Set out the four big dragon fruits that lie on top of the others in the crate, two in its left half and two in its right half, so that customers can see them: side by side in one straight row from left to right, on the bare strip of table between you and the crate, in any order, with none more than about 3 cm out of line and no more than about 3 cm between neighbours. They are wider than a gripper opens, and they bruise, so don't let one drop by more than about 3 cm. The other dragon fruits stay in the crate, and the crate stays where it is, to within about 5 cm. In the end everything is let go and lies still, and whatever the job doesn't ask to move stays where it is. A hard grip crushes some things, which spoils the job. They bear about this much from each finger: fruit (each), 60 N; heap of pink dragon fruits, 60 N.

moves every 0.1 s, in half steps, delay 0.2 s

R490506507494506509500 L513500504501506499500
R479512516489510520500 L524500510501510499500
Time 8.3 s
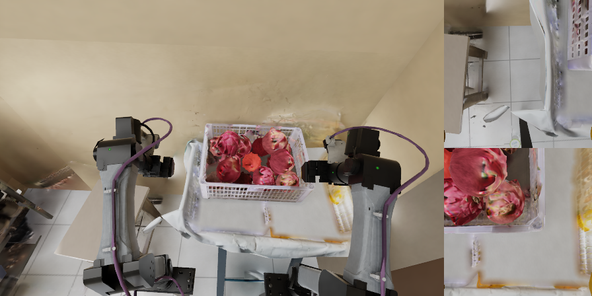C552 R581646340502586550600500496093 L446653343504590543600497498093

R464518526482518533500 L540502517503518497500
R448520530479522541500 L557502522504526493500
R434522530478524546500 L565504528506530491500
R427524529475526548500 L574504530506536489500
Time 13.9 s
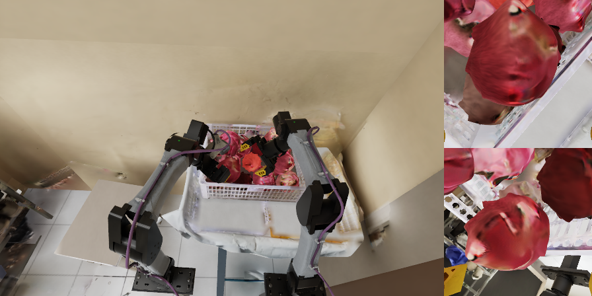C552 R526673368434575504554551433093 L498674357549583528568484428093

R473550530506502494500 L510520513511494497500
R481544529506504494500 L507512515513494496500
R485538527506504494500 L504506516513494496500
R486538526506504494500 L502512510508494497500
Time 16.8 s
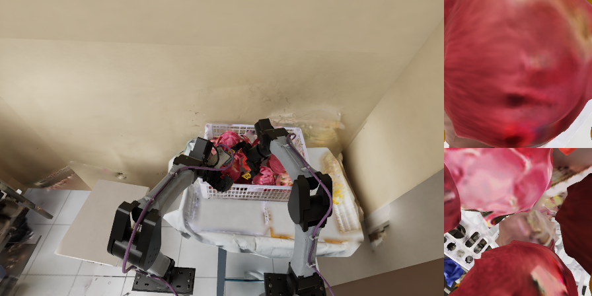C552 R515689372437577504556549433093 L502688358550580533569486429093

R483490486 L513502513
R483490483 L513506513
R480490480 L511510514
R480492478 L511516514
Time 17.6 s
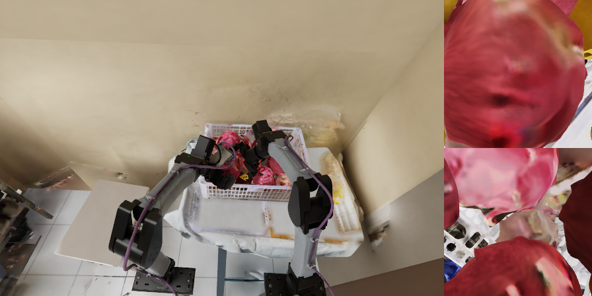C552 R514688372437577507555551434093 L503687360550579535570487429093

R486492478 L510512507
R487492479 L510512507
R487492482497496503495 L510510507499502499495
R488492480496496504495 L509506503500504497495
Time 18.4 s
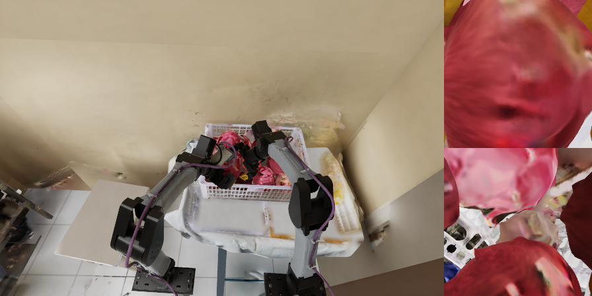C552 R514688372438578509554551434093 L503688361549580534570487430093

R487492482496494504500 L507502501
R487492482496494504500 L507502501
R487492482496494504500 L506502500
R487492482496494504500 L506502500
R487492482496494504500 L506502500
R487492482496494504500 L506502500
R487492482496494504500 L506502500
R487492482496494504500 L506502500
R487492482496494504500 L506502500
R487492482496494504500 L506502500
R487492482496494504500 L506502500
R487492482496494504500 L506502500
R480454475492490514500 L511458506511506489500
R471416469486488523500 L517414508522512477500
R463380447481486529500 L513382493525518469500
R451346430478482537500 L505354480532524464500
R450366431479484538500 L505370480532522470500
R445378416482484538500 L500382460534522474500
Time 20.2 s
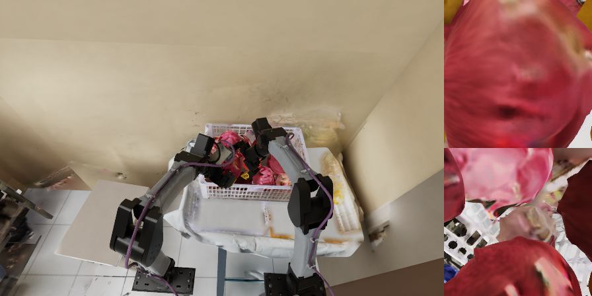C552 R515682371439579506556548432092 L504682360556576534567482428093

R442394404488486535505 L495396445532524476500
R445398407490488533500 L498400445534526474500
R446408397499492530500 L496408432539530471500
R446426397506494525500 L495424425542530471500
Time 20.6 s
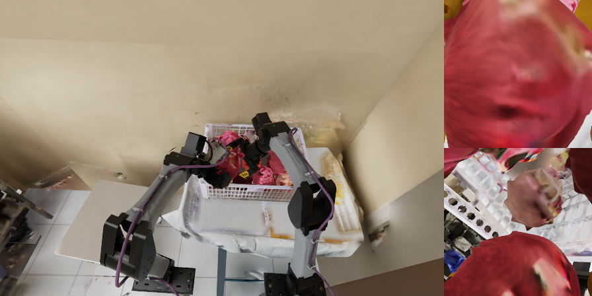C552 R511674364436576501555547431091 L500675353560572534564481426093

R449442409506494523500 L498438434539528474500
R447460423516496521500 L496452441542526477500
R445478433523500520500 L497466449546528478500
R448488438524500518500 L499476449546528478500
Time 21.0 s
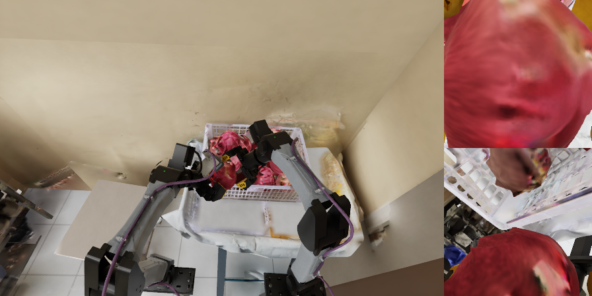C552 R508671351435576504552548430090 L496674342566568533559481421093

R447492451530502515500 L500480458549526478500
R444494462537504517500 L501480467555526478500
R447500471538504515500 L503484472555526478500
R447506479538506515500 L504490479554524480500
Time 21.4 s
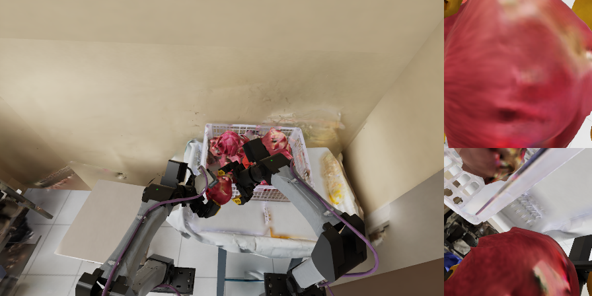C552 R505680339438578512550550429090 L492683330568566530553483417093

R446510489540506517500 L505494486554524482500
R448508496540508517500 L508492491554524482500
R448512505536506521500 L508498500551520485500
R446514515534506525500 L509502511551516488500
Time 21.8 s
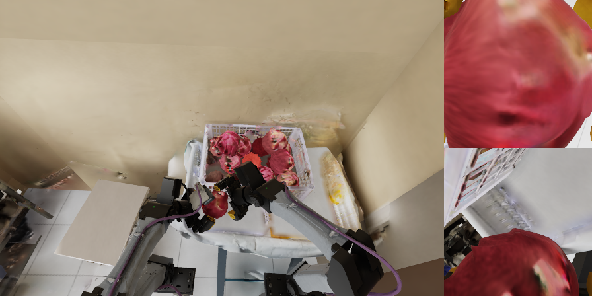C552 R502691332443579524547555431090 L489695323568567530549488414093

R445510522533504526505 L510498518549514490500
R448510527529502525500 L509496531547508492500
R448508533526500525500 L508492544547502495500
R457512530519498521500 L508496538540502497500
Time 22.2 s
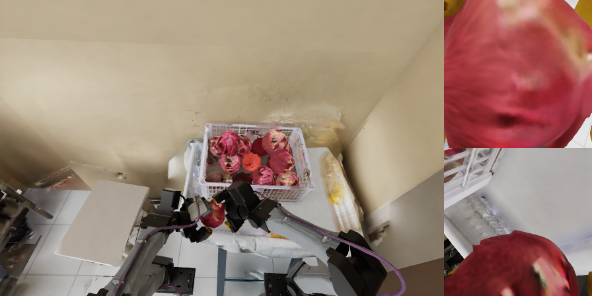C552 R500702329444577532544560433089 L486706321566568531548493412093

R465512524512496517500 L507496530531502494500
R471498522507498515500 L512482528530506493500
R476494521507498513500 L512482525527506493500
R482496521506500511500 L512484522524506493500
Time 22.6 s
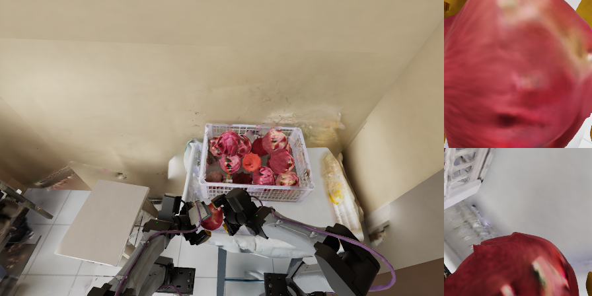C552 R499709329444575535543562435089 L485713321563570533550496413093

R482494521506498511500 L512482522525506491500
R482496519504498510500 L509484520524504493500
R480500514504496510500 L509490517523504494500
R483506512503494508500 L506496514520504494500
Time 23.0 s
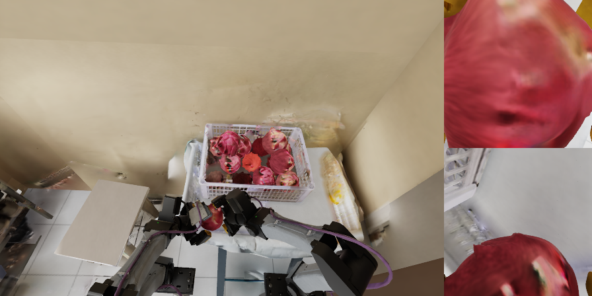C552 R499710330444575535542563434089 L485713321563570534550496413092

R483510509501494507500 L506502511518504496500
R482512507500492506500 L504502510517504497500
R482514504500490506500 L501506507517504500500
R482518502497488506500 L499510504516504501500
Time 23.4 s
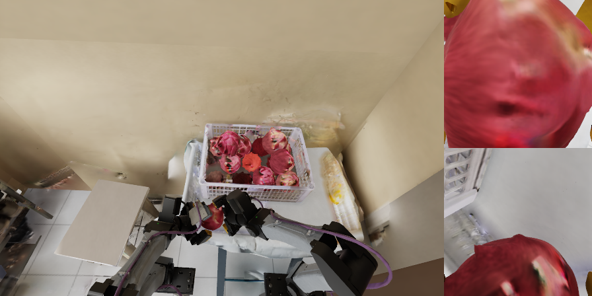C552 R500711330445574537540563433089 L486713322565568535550497414092

R483520500497488506500 L499512504514504503500
R482520499496488504500 L497512503514504503500
R480518497496486504500 L497512500513506504500
R482518496496486504500 L497512500513506504500
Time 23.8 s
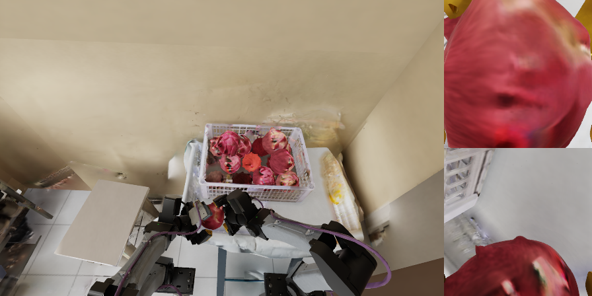C552 R500711331445574538539563433088 L486713322565567536550497414092

R482518496496486504500 L497512500513506504500
R482516496496486504500 L497512500513506504500
R482518496496486504500 L497512500513506504500
R482518496496486504500 L497512500513506504500
R482518496496486504500 L497512500513506504500
R482518496496486504500 L497512500513506504500
R482518496496486504500 L497512500513506504500
R482518496496486504500 L497512500513506504500
R482518496496486504500 L497512500513506504500
R482518496496486504500 L497512500513506504500
R490508499499494501514 L499506501506502503500
R501500501500500500505 L500500500500500500500
R511498506
R521496510
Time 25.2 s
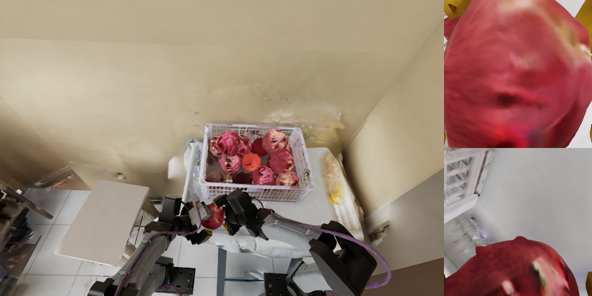C552 R500711331445574538539563433092 L486713322566567536550497414092

R534492514 L499500499501500501514
R545488516 L497500497
R551478511 L486500492
R551464511 L474498486
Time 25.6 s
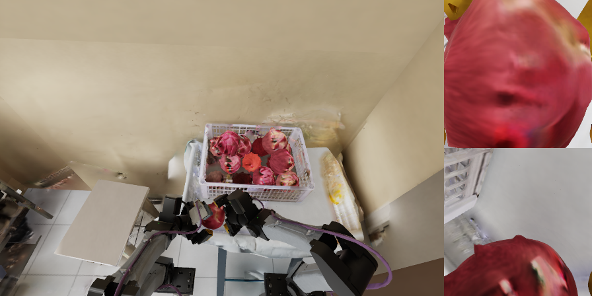C552 R502712330444574537539562432092 L487713322566567535549496413093

R548442502506498500500 L462490476
R547428495507500501500 L452480469
R541422484507500501500 L459444465
R535422476506502500500 L471412461494506500500
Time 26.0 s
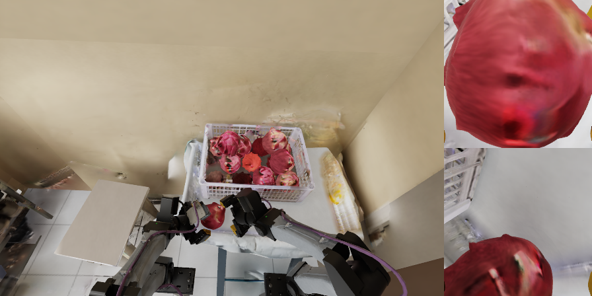C552 R508707328444575534540561432092 L482712323565566538552498414093

R529422473507502499500 L481396456492508500500
R527418473507502499500 L484400448487506499500
R521418481507504499500 L485424441482504499500
R518420493507508501500 L489440439480504497500
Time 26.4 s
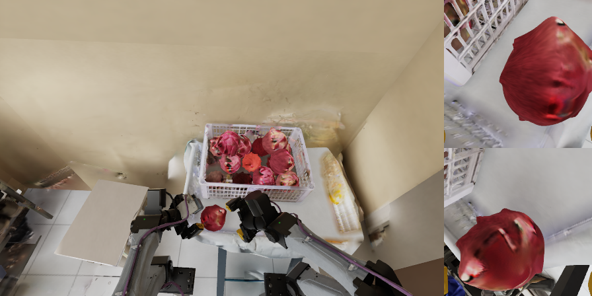C552 R513699319443576532542560432092 L478695324564565541551504414093

R517440508508510500500 L495468445480504497500
R516454518508512500500 L501490450482502496500
R512460528510512501500 L501506456484502496500
R507458532513512504500 L500506463487500496500
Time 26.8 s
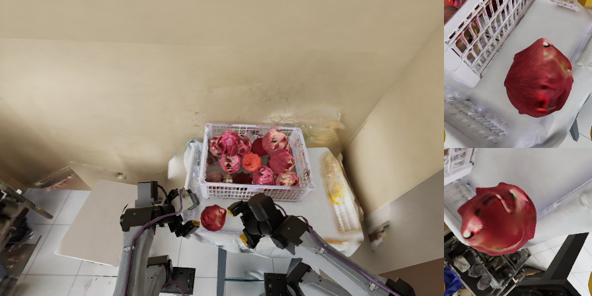C552 R514694314443577530544559432092 L476686321565566538549502413093

R505454535516510504500 L500506469489498497500
R503452537516510504500 L501504470489498497500
R502458533514508505500 L501504476489498497500
R503474523510506504500 L500502480491500497500
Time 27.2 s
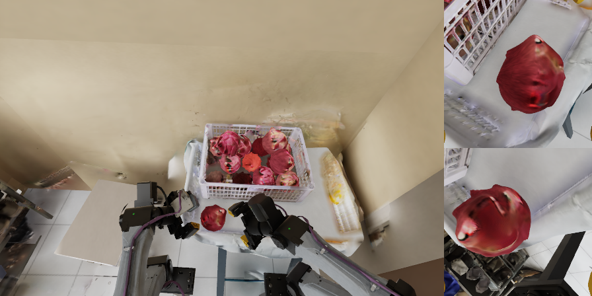C552 R514692315444577532543559432092 L476686319565567537549500413093

R506490514504504501500 L500502486
R501496507 L503500491
R499498504 L503500497
R497498503
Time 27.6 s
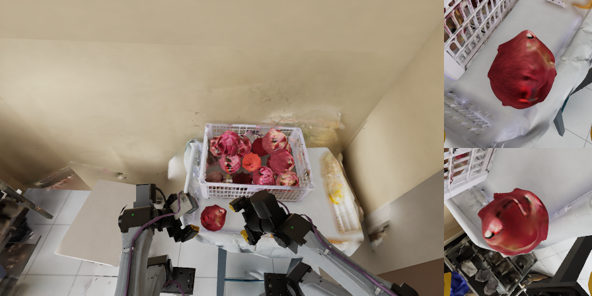C552 R515689318444575536540562433092 L476687317566567534550496413093

hold
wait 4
R502486527501502499500 L506488528
R506472554 L512476554503502500500
R509462573501504499500 L515464579504502501500
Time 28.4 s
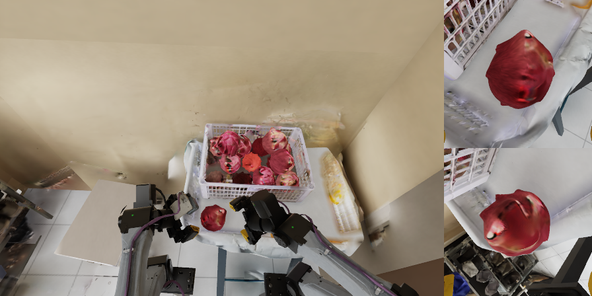C552 R515688319444574537539563433092 L476687317566567534549496413093

R508478547 L505472575506498503500
R505486535494496497500 L505472581509498503500
R505488538491498497500 L505474583510500504500
R509482556491502497500 L510464596511502506500
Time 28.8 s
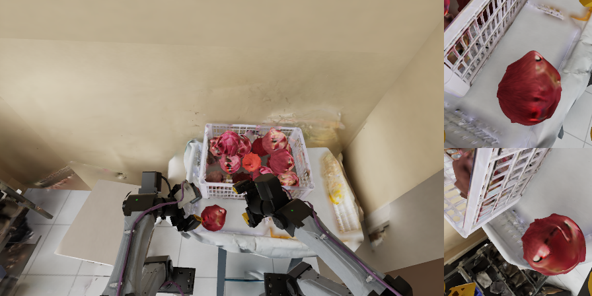C552 R517681332447572544535566433092 L479683325568567530546493411093

R505490538491500497500 L505474581511500506500
R506492534490500499500 L505476581511500506500
R506492537489502497500 L507476582511502508500
R509488554489506497500 L510472599511504508500
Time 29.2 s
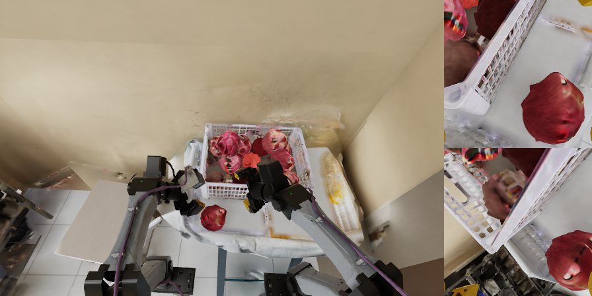C552 R519676342449572546532566432092 L481678336570565530542496409093

R505496535489502497500 L507480579511502508500
R505500532489504497500 L505484578511504508500
R505500535489506497500 L507482579511506508500
R506494551489510497500 L510478596511508508500
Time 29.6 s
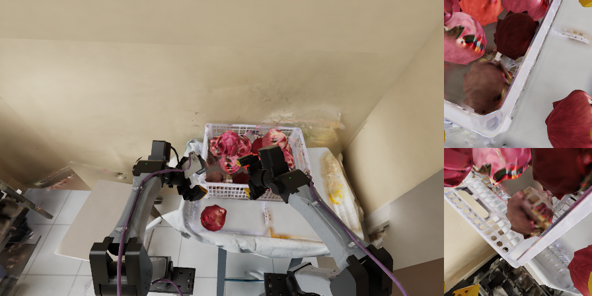C552 R520672352452573549529566431092 L484674347570565529539499408093

R506502537490508496500 L505488572510506507500
R509504534489510497500 L508492566509508508500
R512506537487514496500 L511490569509510508500
R515502551489518494500 L515484585509512508500
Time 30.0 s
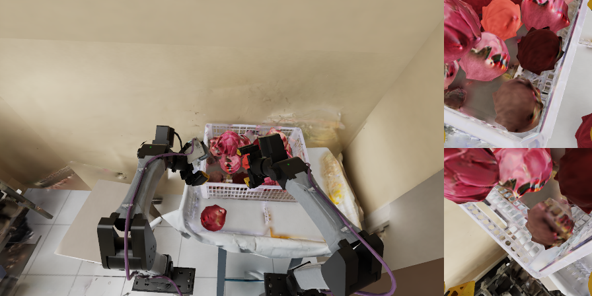C552 R520667361453572551526566430092 L485670360571564530536504407093

R516502558489520494500 L515488588507512507500
R518506554487522496500 L515492579506512508500
R517510545487520496500 L515496568504512507500
R516514535486518495500 L515498556503512506500
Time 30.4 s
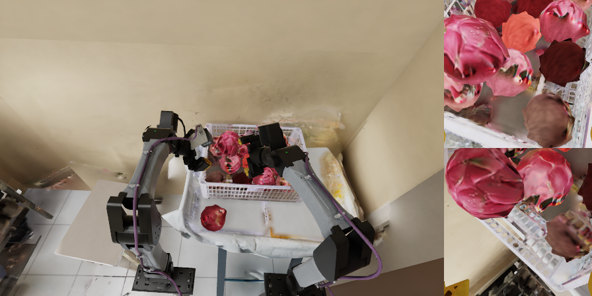C552 R522663371458572555521567429092 L487665374572563530530510405093

R513518527486516495500 L510504547500510506500
R512520522486516497500 L509508539499508504500
R512524517486514497500 L510510532497508506500
R511526511486512497500 L510514521496506504500
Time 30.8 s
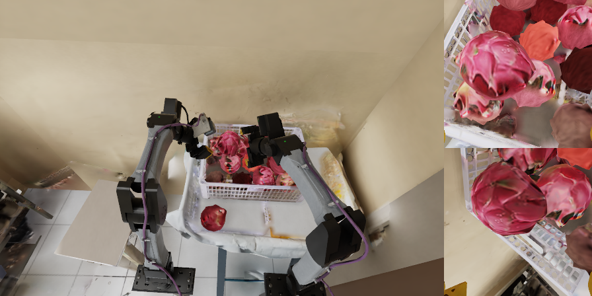C552 R523660378462572558517567428092 L489662384572563529526515405093

R509526508487510496500 L510514518496506504500
R507526507487510496500 L507518515496506504500
R507526507487508496500 L506516520497506503500
R506526508487508496500 L507518521497504503500
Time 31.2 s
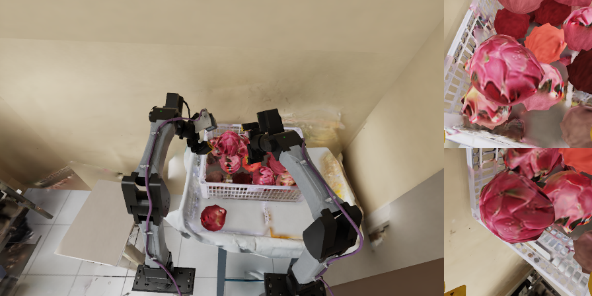C552 R524659381464573559515566427092 L490660387572563528523516404093

R506528508486508497500 L507518521496504501500
R507528507487508499500 L507518518496504501500
R507530501487508499500 L507520513496504501500
R506532497489506497500 L506522506494504503500
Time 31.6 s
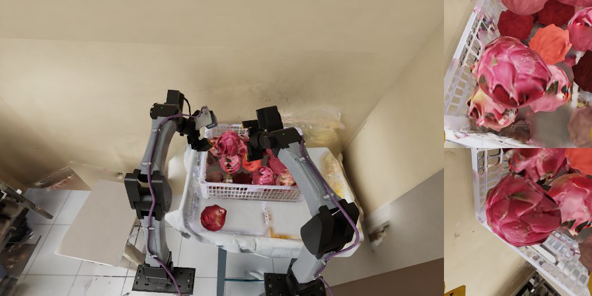C552 R524658383465573559514566426092 L490659390572563528522517404093

R504530496489506497500 L507522504496504501500
R504530496489504497500 L506520506
R503530494489504497500 L506522506
R501528496489504497500 L506520506
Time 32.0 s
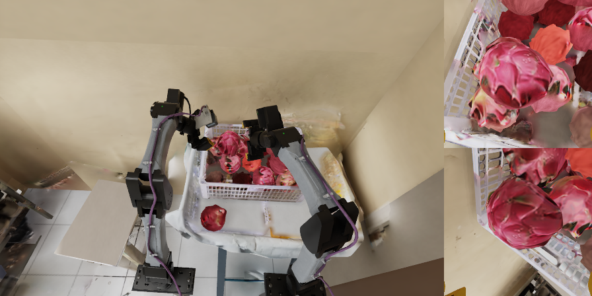C552 R524659383466573559513566426092 L490660390572564527521517404093

R501522496491502497500 L503512506
R500514497 L500504503
R500504497
L499496499
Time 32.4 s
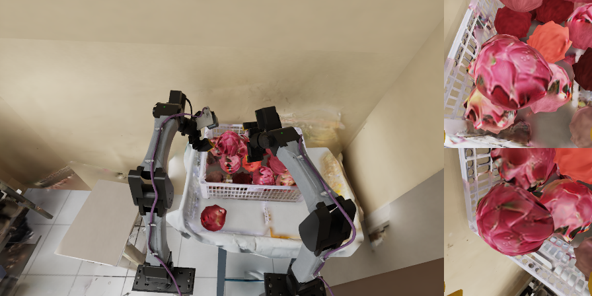C552 R525662383468576556512562423092 L491663391572564525520515403093

L499496499
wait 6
R497510511503492500500 L503510500500492500500
R496520524504486499500 L506524503501486499500
R492534545508474497500 L514542505503478497500
R491548567514466497500 L517540514508470497500
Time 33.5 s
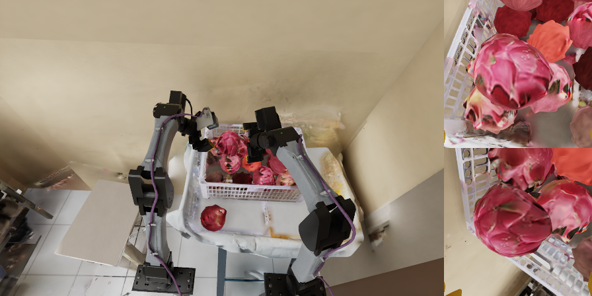C552 R525663383468577556514562423092 L491666390572565524521512403093

R485550581518458498500 L520536525516464498500
R480542587525452500500 L516534535521458498500
R477516570525460503500 L509516539521464498500
R472504568528460505500 L506514542521462498500
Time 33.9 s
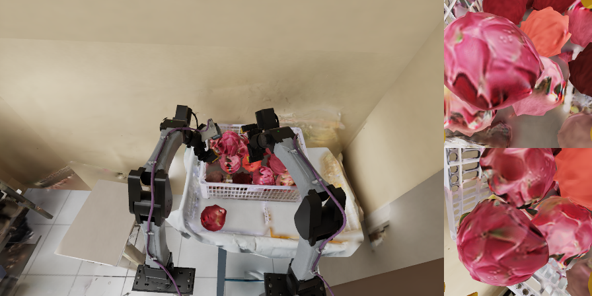C552 R526675391464578551526560425092 L495679387570565529531508405093

R471496567528462505500 L503508545523464497500
R473498571528462505500 L505512535520464497500
R477506564524468507500 L505504532518468498500
R479506550520472505500 L502494533518470498500
